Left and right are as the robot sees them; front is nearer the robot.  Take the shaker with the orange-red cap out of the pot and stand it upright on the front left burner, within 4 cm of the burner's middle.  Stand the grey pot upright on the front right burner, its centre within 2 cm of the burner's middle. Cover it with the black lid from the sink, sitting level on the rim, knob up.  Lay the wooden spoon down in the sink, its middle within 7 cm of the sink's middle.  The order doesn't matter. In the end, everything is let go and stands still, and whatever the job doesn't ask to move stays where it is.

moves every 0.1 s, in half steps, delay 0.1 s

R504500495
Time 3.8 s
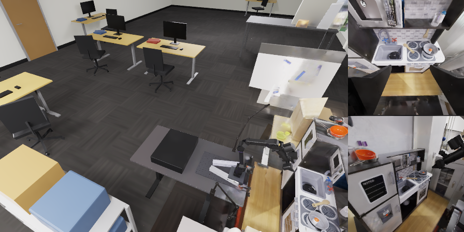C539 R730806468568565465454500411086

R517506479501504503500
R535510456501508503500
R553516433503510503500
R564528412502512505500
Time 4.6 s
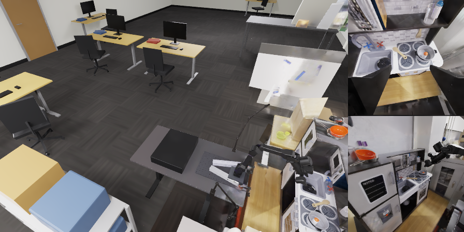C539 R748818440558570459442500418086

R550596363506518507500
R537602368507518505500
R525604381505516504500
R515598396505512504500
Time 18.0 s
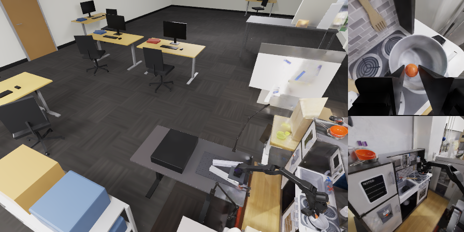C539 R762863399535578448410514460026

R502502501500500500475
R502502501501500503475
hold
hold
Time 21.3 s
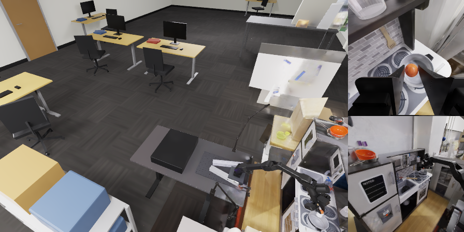C539 R762843400542567439411516458026

R513526583510468513490
R515534616514456514490
R507536624512456513490
R499532608511462511490
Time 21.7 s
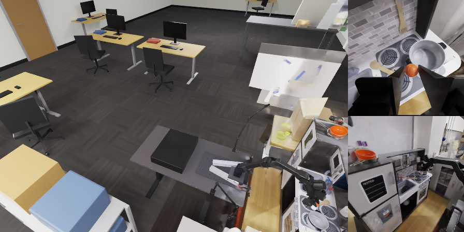C539 R764849420549576457424514437026

R496520572508474508490
R497506529503488503490
R498502504
hold
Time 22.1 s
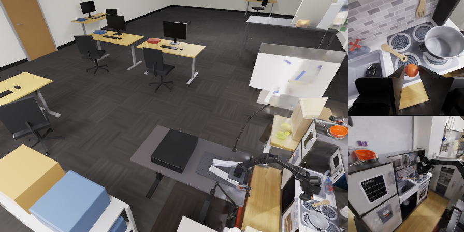C539 R764851430551578465431513429026

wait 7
R509520495
R528560485
R533572483
R519544491
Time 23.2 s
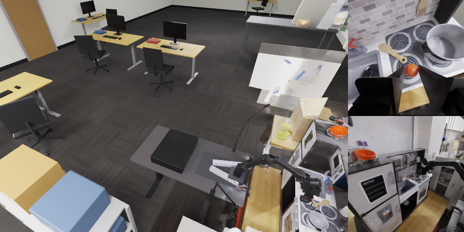C539 R767858428551578465431513429026

R505508498
R501492498
hold
hold
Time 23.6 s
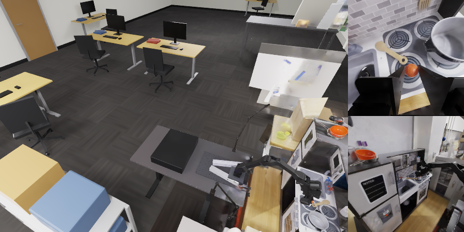C539 R768861427551578465431513429026

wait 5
R502504501
R498508499
R500508500
R500510500
R500508500
R500508500
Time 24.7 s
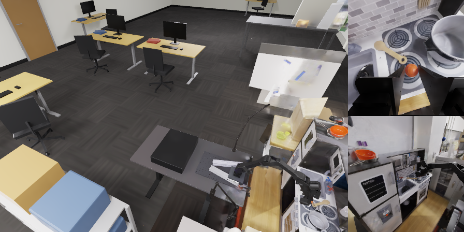C539 R768863427551578465431513429026

R500506500
hold
hold
hold
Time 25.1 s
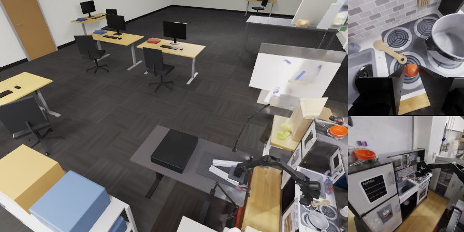C539 R768864427551578465431513429026

R500500500500500500517
R500498500500500500517
R500500500500500500517
hold
hold
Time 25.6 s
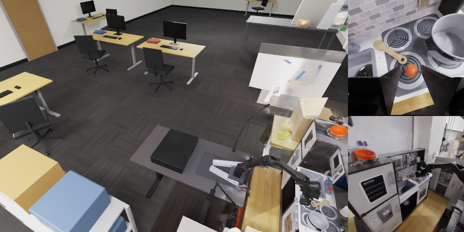C539 R768864427551578465431513429042

hold
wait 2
R498488504
R496478505
R493470506
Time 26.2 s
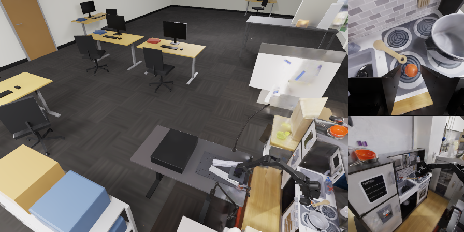C539 R768863427551578465431513429042

R493470506
R494476504
R498484504
R500488500
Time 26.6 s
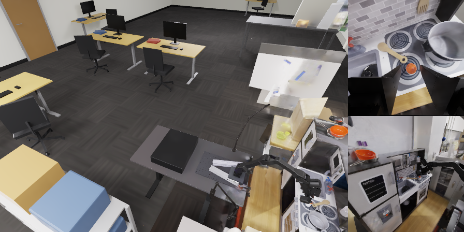C539 R767857428551578465431513429042

R500494500
hold
hold
hold
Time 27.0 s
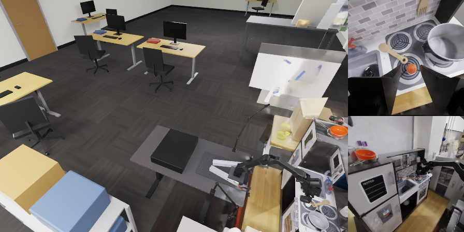C539 R767856428551578465431513429042

hold
R501500492498496499500
R506498470494486500500
R512492444485476500500
R513494427480468501500
R511492427479466498500
R505494435481470499500
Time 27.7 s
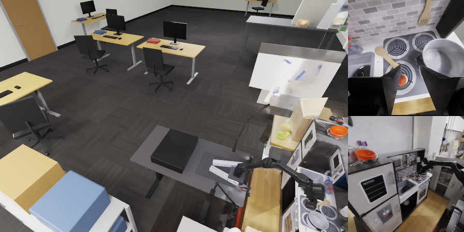C539 R769855417558575467444506417042

R502496458487480499500
R501498481494492500500
hold
hold
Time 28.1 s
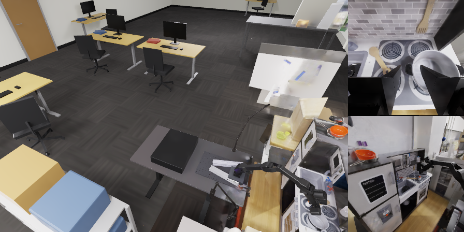C539 R769855410562572469455500411042

hold
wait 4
R501508498
R503512497
R507514499
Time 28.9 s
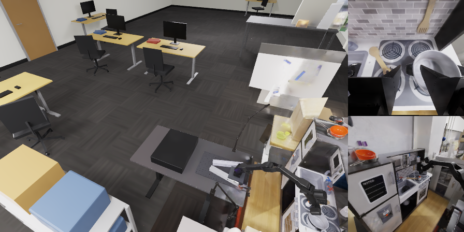C539 R769856410562572469455500411042

R505514498
R503512499
R504510500
R504512500
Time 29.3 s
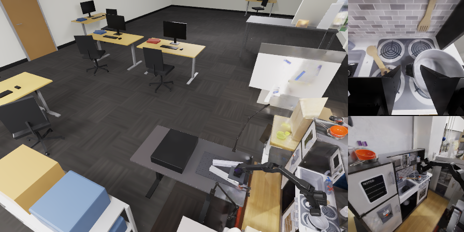C539 R770858409562572469455500411042

R503510499
R503508499
R504508500
R504508500
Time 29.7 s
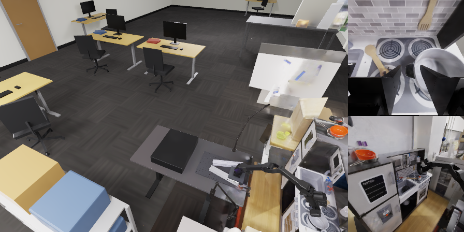C539 R771861409562572469455500411042

R504506500
R502508496
R503508499
R503508499
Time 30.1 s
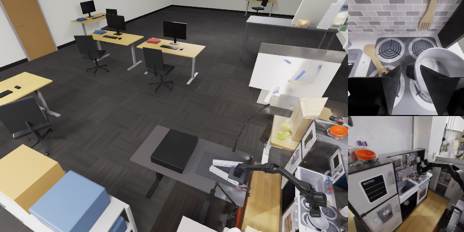C539 R771862408562572469455500411042

R504508500
R504508500502500501500
R503504499
R502500501500500500460
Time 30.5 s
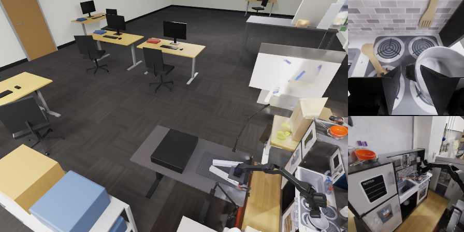C539 R772864408562572469454501411042

R498500499500500500460
R499502502500500500473
R500500500500500500479
R502500501500498500480
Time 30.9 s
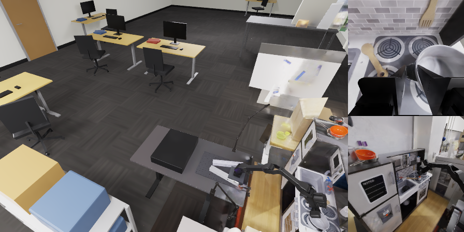C539 R772864408562572469454501411022

R500500500500500500480
hold
hold
hold
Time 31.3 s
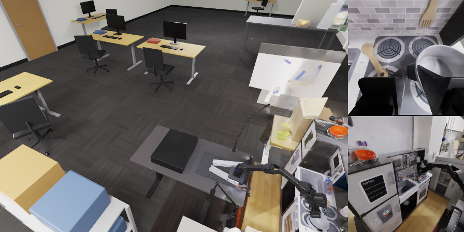C539 R772864408562572469455501411022

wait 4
R498492504
R496482505
R490484509
R489486511
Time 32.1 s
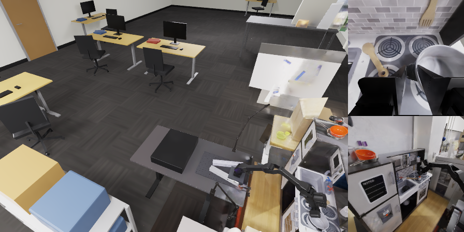C539 R771863409561573469455501411022

R490490509
R492496510
R492498510
R491498507
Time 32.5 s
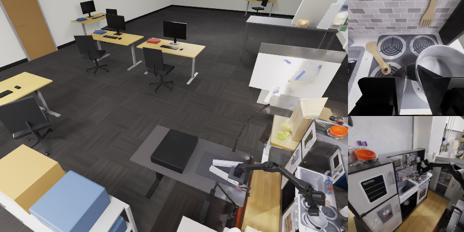C539 R769862411561573469455501411022

R492496508
R493498506
R495496507
R493498506
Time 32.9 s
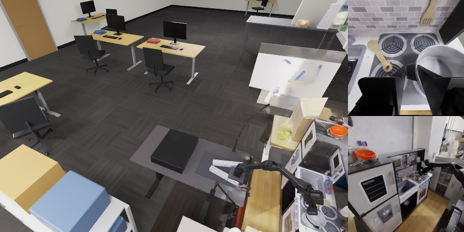C539 R767862413561573469455501411022

R496496505
R497500503
R495502502
R497502503
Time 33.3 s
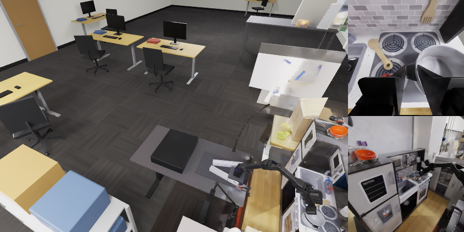C539 R766862414562573469455501411022

R498502504
R498504504
hold
R500500500
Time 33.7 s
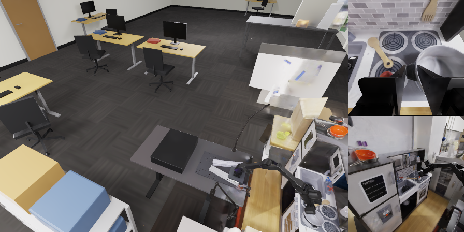C539 R766864414562573469455501411022

R500502500
hold
hold
hold
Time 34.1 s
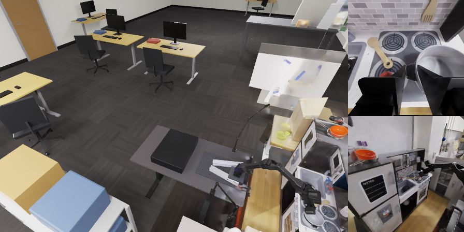C539 R766864414562572469455500411022

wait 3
R500500500500500500520
R500498500500500500520
R500500500500500500518
hold
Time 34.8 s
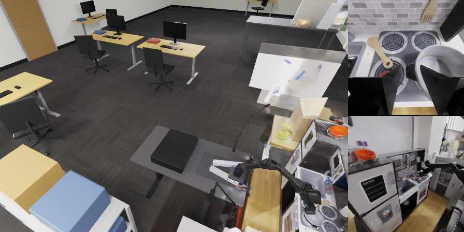C539 R766864414562572469455500411041

hold
hold
hold
hold
R501488503500498500512
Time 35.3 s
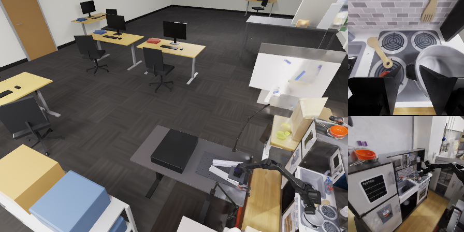C539 R766864414562572469455500411038

R497476501500500500512
R496468500500500500505
R497466501
R497466501
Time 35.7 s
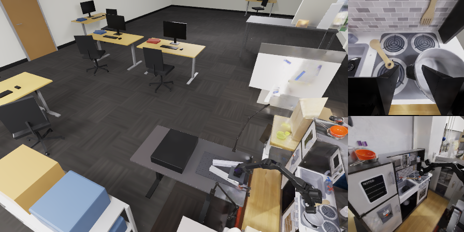C539 R766860415562572469455501411049

R497466503
R497468501
R497478501
R497486501
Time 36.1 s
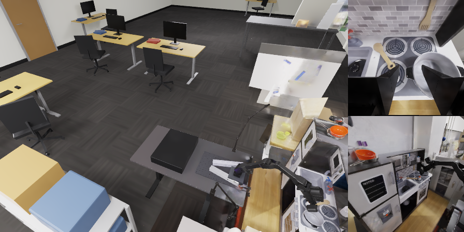C539 R765854415562572469455501411049

R498496499
R500494500
R498496499
hold
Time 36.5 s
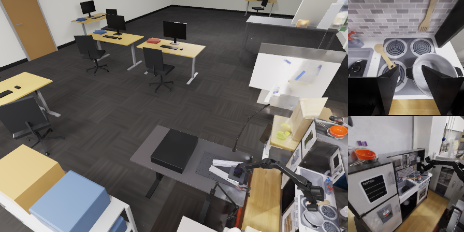C539 R765853415562572469455501411049

hold
R513508512501502503500
R549526544505502504500
R589548589505504509500
R616568634504508510500
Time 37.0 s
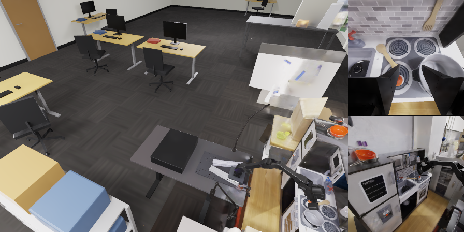C539 R774857423559575470454501411049

R621576664503510510500
R610574679499510508500
R587566672496508505500
R562552644495506502500
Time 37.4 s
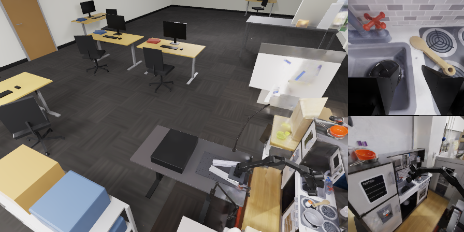C539 R796873459552578465449496414049

R534530590
R513510531
hold
R500498496
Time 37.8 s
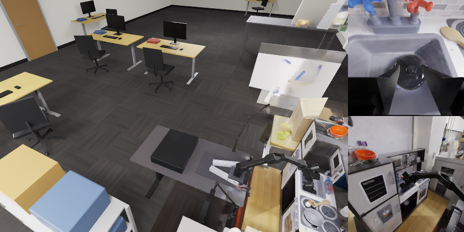C539 R800877470552577464448495415049

hold
hold
hold
hold
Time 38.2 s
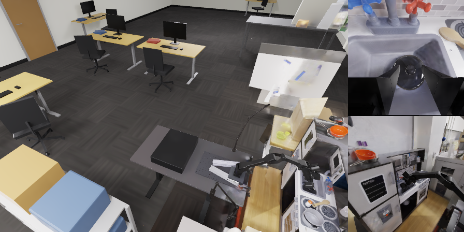C539 R800876470552577463448495415049

hold
R501506498
R502518496500496500500
R501520498
R502518496500496500500
R501516498500496500500
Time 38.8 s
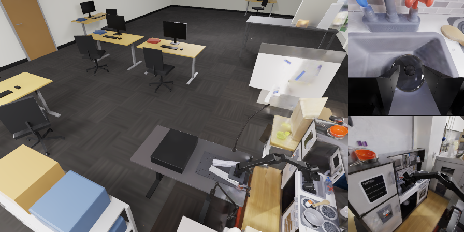C539 R800879469552577464449494414049

R501514498500494500500
R501512498
R501510498
R500510500500498500500
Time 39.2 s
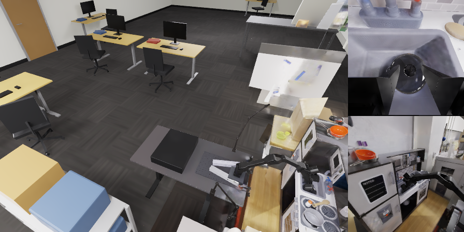C539 R800881468553577466452495413049

R500512500
R500510500500496500500
R500510500
R500510500
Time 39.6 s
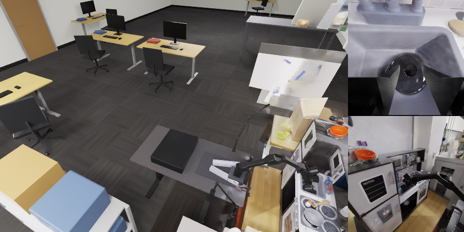C539 R800883469554577467453495412049

R501508498500498500500
R501510498
R500512500501496503500
R501510498
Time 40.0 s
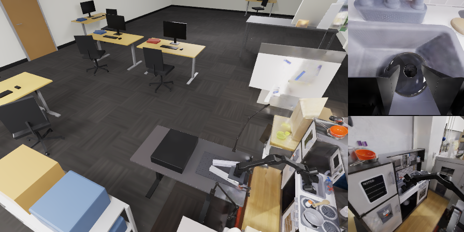C539 R801885468555577467454495411049

R501510498500496500500
R501506498
R499506502500498500460
R498502499500500500460
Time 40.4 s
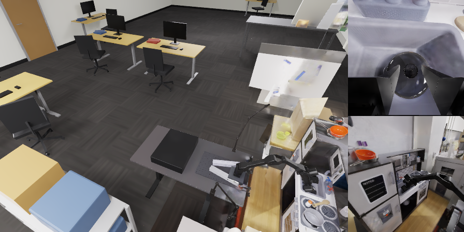C539 R801886468555577468456494410042

R498502499500500500466
R498504499499500502475
R499504502499500502475
R500500500500500500475
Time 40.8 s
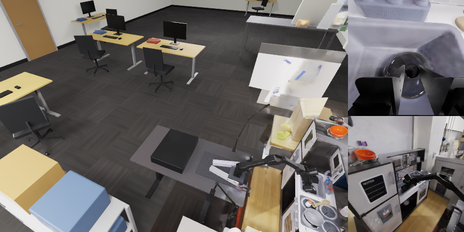C539 R801886468555577469457494410026

hold
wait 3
R494468504
R480398511
R464340520
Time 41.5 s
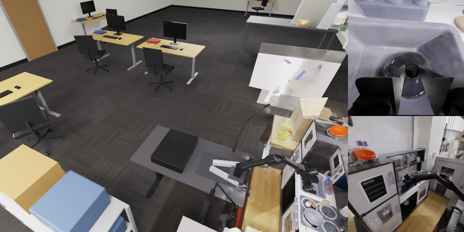C539 R799883469554578469457494410026

R465350518
R479424509
R496486500
hold
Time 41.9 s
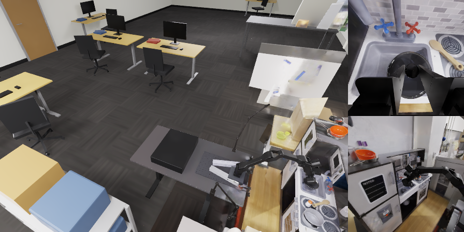C539 R795861471555578469457494410026

hold
R500494500
R500492500
R500496500
